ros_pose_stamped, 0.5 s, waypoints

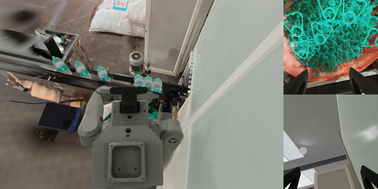R 291 -278 705, 30 -17 94, -6 -99 -16, 89. L 365 -195 167, 2 -2 -100, 52 86 0, 60. Camera -189 -46 1488, 47 -2 -89, -2 -100 1
right_pose: {position: {x: 0.2913, y: -0.2780, z: 0.7048}, orientation: {x: 0.152, y: -0.083, z: 0.985, w: 0.018}}
right_gripper: {position: 0.0888}
left_pose: {position: {x: 0.3653, y: -0.1948, z: 0.1671}, orientation: {x: 0.268, y: 0.963, z: -0.006, w: 0.014}}
left_gripper: {position: 0.0599}

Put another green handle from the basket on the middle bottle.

right_pose: {position: {x: 0.2927, y: -0.2773, z: 0.7031}, orientation: {x: 0.154, y: -0.081, z: 0.985, w: 0.018}}
left_pose: {position: {x: 0.3515, y: -0.2113, z: 0.1122}, orientation: {x: 0.351, y: 0.936, z: -0.007, w: 0.015}}
